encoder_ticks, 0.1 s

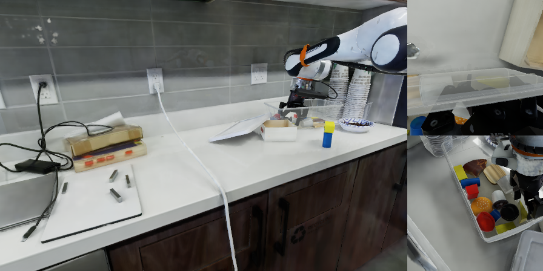R joints -20 66 2 -43 9 108 -1, 771 -209 29, 5 19 -98, 35 92 20, 75. Camera 43 627 329, 85 -42 -32, -45 -89 -4
1826,2795,2072,1563,2154,3278,2037,75

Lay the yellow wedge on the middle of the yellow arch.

1815,2812,2087,1574,2168,3291,2011,74
